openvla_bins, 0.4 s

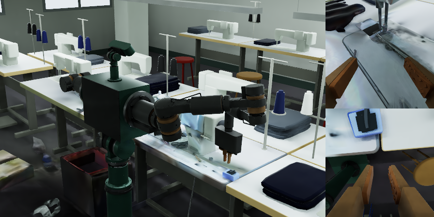R 301 240 1898, 0 94 33, 57 27 -77, 17. L -30 124 2468, -2 24 97, 100 3 1, 53. Camera 982, 0 -94 -33

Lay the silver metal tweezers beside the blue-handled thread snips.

128 128 128 128 128 128 60 134 137 128 143 108 118 190
